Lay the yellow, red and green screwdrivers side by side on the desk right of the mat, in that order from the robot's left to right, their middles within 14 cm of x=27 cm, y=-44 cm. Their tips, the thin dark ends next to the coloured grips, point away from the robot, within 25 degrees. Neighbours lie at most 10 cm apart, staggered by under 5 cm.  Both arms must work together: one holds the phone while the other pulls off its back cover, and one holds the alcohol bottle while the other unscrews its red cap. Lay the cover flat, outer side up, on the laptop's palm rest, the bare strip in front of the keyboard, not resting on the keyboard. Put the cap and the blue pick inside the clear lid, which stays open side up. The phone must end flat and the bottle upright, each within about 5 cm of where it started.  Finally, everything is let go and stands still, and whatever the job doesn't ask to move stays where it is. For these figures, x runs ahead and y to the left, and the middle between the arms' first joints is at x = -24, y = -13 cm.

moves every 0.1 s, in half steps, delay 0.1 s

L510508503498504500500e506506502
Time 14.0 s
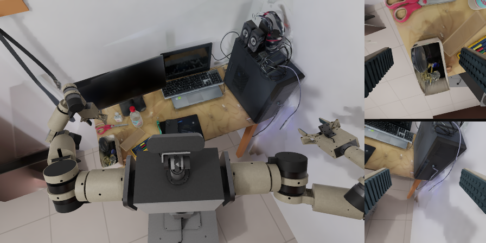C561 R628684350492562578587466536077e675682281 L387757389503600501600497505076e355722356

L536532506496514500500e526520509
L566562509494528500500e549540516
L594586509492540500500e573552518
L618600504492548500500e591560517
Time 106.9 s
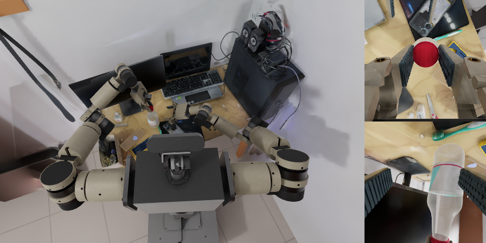C561 R473779419424559526477513404075e585742362 L457755414527596496488500401030e399704372

R466476464485506511500e485508489
R473480473490506509500e489506489
R481486481492504506500e490504494
R491492488e494502496
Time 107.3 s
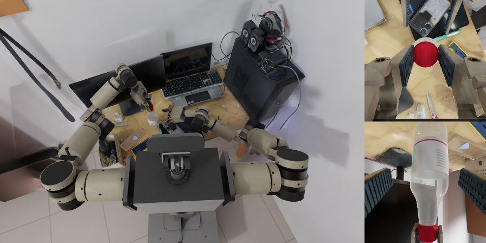C561 R467775412421556524472501404075e582744360 L457755414527596496488500401030e399704372

R496496496e500502498
hold
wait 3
R494502502e494500498
R480510507e480494495
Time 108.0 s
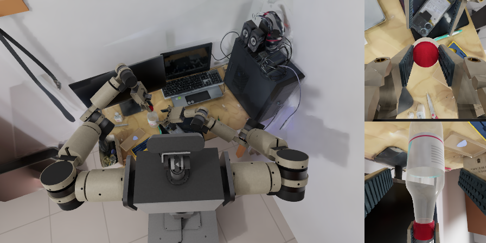C561 R465774412421556524472500404075e580743360 L457755414527596496488500401030e399704372

R465520512500502502500e464486494
R457526514e456480494
R460530508e452476492
R468524504e460478492
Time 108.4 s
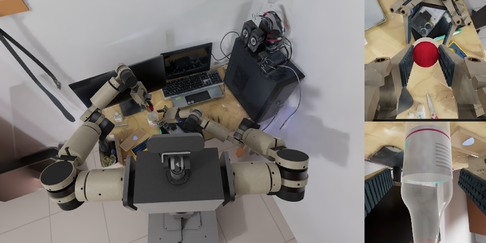C561 R458779414420555525471500404075e574741358 L457755414527596496488500401030e399704372

R480516501e474484495
R492504500e488494497
hold
hold
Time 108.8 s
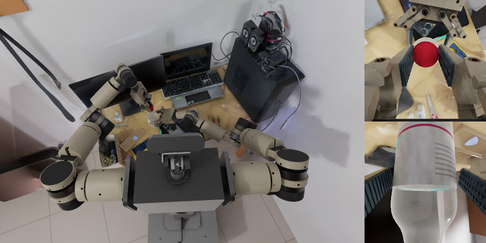C561 R454782415420555524471500404075e569738357 L457755414527596496488500401030e399704372

hold
hold
R500502500500500498471
R500502500500500498471
R500498500500500500480
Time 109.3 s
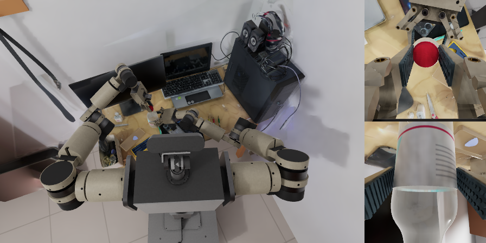C561 R454782415421556525471500404062e569738357 L457755414527596496488500401030e399704372

R500500500500500500491
R500500500500500500491
R500500500500500500491
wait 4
L500500500500484500490
L500500500500468500490
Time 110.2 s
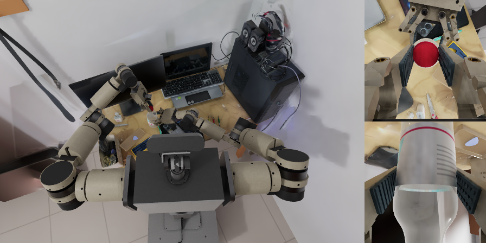C561 R454782415421556525471500404056e569738357 L458755414528596497490500400030e399705372

L498500500500466500490
L498500500500466500490
L500502502500464500490e510536495
L500502502500464500490e518536493
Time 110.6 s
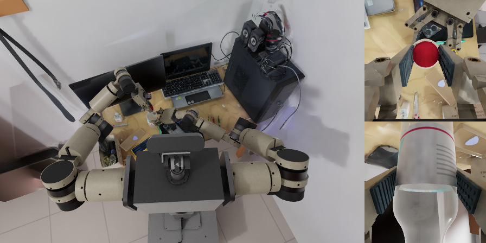C561 R454781415421555525470500404056e569738357 L457755415527596505518500402030e397709371

L502500498500466500490
L500500500500466500490
L500500500500466500490
L500500500500466500490
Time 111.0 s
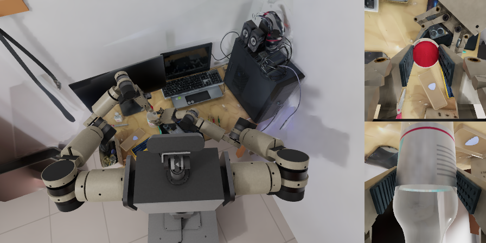C561 R454781415421556525470500404056e569738357 L457755415525596512544500410030e399715370

L502500500500466500490
L500500500500464500490e520518495
L500500502500464500490e522516495
L502500500500466500490
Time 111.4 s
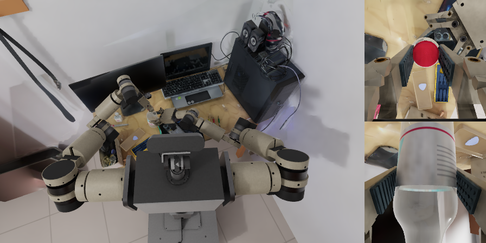C561 R454782415421556525470500405056e569738357 L457755415520596518567500426030e402718369

L500498500500466500490
L502498500500466500490
L502498500500466500490
L500498500500466500490
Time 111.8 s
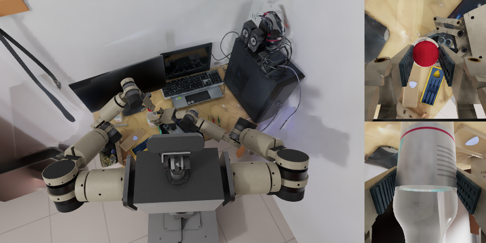C561 R454782415421556525470500405056e569738357 L457755415514596523585500447030e407720369

L500498500500466500490
L500498500500464500490
L500498500500464500490e506490502
L500498500500466500490e504486504
